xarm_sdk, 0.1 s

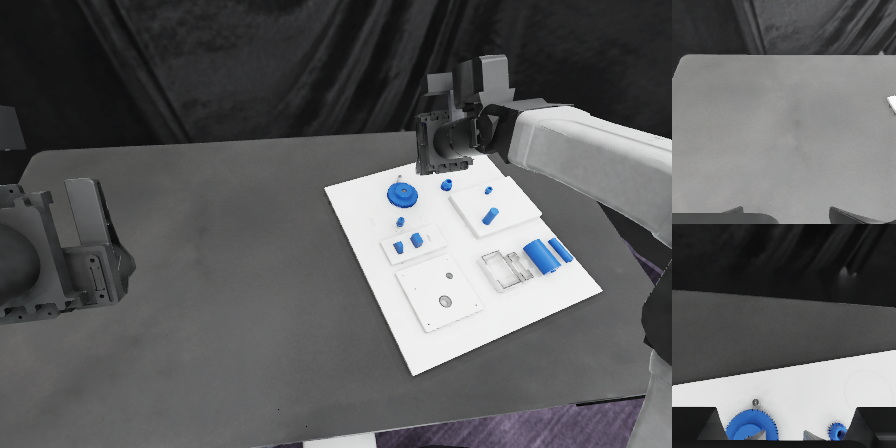R 545 -224 76, 66 3 -75, 4 -100 0, 33. L 330 246 232, 73 -1 -68, -3 -100 -1, 74. Camera 157 40 536, 53 -13 -84, -17 -98 4
right.set_servo_cartesian([545.2, -224.2, 75.7, -179.8, -41.3, 2.2])
right.set_gripper_position(375)
left.set_servo_cartesian([330.3, 246.4, 232.1, -179.2, -47.1, -2.1])
left.set_gripper_position(846)

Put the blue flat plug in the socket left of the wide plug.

right.set_servo_cartesian([543.4, -281.2, 74.6, -179.9, -39.0, -3.6])
right.set_gripper_position(362)
left.set_servo_cartesian([330.3, 246.3, 231.9, -179.2, -47.0, -2.0])
